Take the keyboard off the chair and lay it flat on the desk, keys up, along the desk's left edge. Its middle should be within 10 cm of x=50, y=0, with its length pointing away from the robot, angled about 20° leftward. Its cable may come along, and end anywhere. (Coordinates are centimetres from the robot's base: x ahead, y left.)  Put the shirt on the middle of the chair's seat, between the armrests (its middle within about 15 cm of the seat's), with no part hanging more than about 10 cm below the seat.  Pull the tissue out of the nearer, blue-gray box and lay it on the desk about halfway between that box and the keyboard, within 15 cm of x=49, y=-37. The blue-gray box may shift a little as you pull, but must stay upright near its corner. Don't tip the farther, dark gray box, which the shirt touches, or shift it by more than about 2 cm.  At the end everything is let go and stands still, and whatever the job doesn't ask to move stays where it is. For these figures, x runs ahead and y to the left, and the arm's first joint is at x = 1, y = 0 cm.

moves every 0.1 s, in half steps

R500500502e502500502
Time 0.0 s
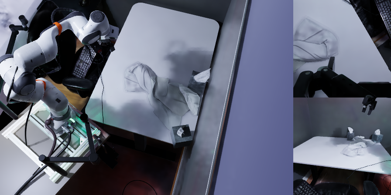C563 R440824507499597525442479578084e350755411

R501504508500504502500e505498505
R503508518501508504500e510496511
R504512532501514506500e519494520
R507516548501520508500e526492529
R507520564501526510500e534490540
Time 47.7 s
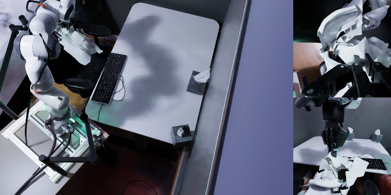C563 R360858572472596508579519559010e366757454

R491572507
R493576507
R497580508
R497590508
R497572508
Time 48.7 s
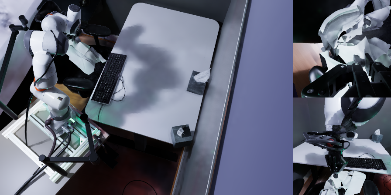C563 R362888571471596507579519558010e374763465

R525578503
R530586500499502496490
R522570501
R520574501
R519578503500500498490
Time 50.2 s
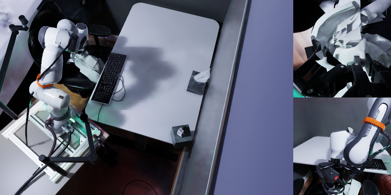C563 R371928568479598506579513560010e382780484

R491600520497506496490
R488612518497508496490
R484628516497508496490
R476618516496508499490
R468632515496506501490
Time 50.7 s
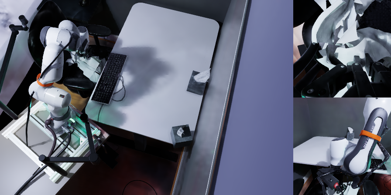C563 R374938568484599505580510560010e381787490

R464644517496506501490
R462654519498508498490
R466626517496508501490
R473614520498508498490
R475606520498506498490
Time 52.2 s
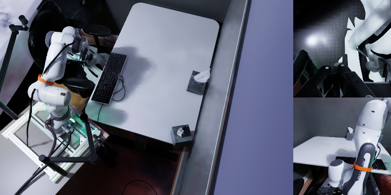C563 R369967571487599504582508557045e377810503

R492504497
R493502495
R495502495
R497500494
R497500496
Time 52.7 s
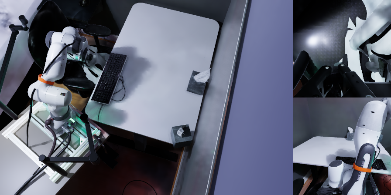C563 R369968571487599504582509557045e377810503

R497466496500500500510
R497434496500500500511
R499390496500500500522
R505352493500500500514
R512326484500500500523
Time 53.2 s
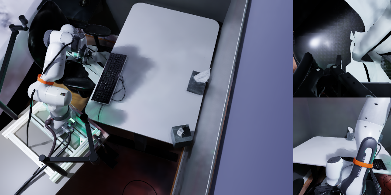C563 R367958574486599504581509557068e376804501

R516360473498500500515
R527360462498502500507
R536362456498502500504
R542352456
R550340455
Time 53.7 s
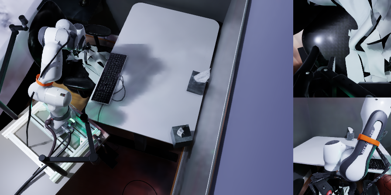C563 R369935574487599503581509557084e376787491

R554332454
R542374456
R538386454
R534396455
R527424460
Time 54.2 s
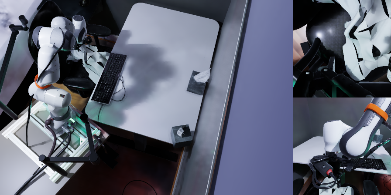C563 R376914572487599503582509557084e376775480

R519446465
R512468468
R508480471
R506484473
R509482477
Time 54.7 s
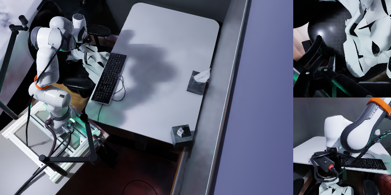C563 R377911569487599502582510557084e376772477

R509482480
R508484487
R505490493
R500498498
hold
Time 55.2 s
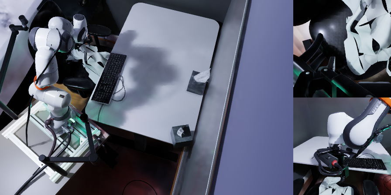C563 R378908567486599503581510557084e375769474

R499506504
R499504506
R499504508
R499504508
R499504508
R501504506
R501504506
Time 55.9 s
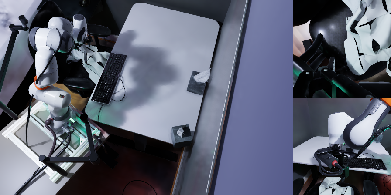C563 R378908567486599504581509557084e375769474

R501506504
R501504504
R501504504
R501502504
R501500504
R501498504
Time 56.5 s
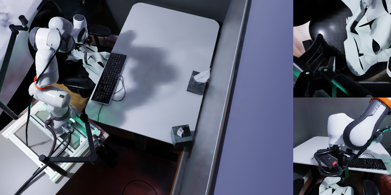C563 R378909567486599504581509557084e376770474

hold
hold
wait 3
R524498501500504498500e504500499
R599490502502516498500e522502495
R711480494503534493500e549506487
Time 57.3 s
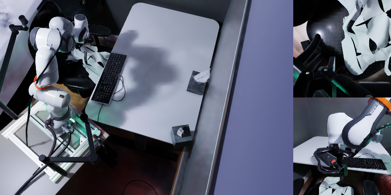C563 R384908568487599505584508554084e377770474

R841464466505556491500e579508475
R784472464503544493500e570508478
R847460414503554493500e584512468
R723474436502536498500e556510480
R811456371503552493500e574512463
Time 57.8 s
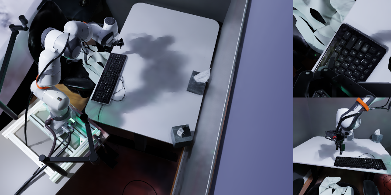C563 R444901557497599511597500524084e390771468

R720466398501538496500e553510472
R819444301501554492500e576512449
R726458345501540494500e555510460
R800432237501556490500e572512435
R706452303499540494500e552510452
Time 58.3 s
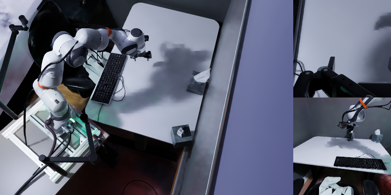C563 R497891522508599512599493491084e401772459

R755426191498556488500e563512429
R670448276499540492500e545510449
R695422167498552488500e552510424
R628444262499536494500e537510446
R634420166496546488500e540510426
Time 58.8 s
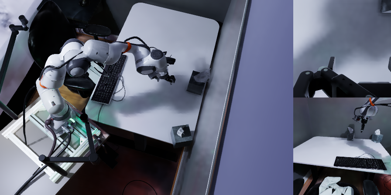C563 R534878466520598506591484461084e410773447

R586444266497532494500e529510447
R579426192495540491500e531510431
R547450289497528494500e522508453
R538436242495534493500e520508443
R521436247495532493500e518508443
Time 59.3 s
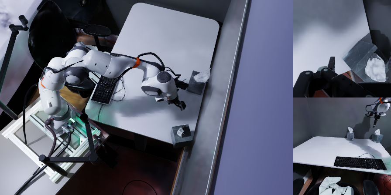C563 R546865415528596497577476442084e413773436

R510446284495526495500e515508451
R503466364498516498500e511508466
R502488443500506502500
R505502491
R505506503
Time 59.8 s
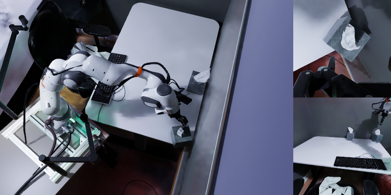C563 R547859393530595492571473436084e414774430

R502506500
R499504496
R497500494
R497498494
R497498492
